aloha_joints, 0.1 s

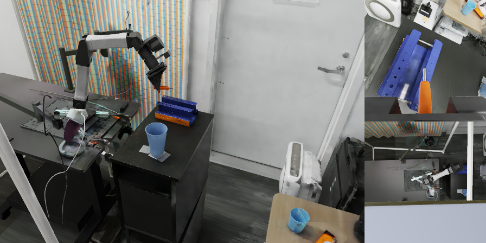R joints 26 104 108 -60 16 -5, 399 135 166, 60 -2 -80, 34 -90 28, 17. Camera 982 -1000 872, -30 76 -58, 93 38 2
[0.447, 1.813, 1.879, -1.049, 0.283, -0.084, 0.23]

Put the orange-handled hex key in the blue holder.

[0.446, 1.813, 1.879, -1.048, 0.282, -0.084, 0.61]
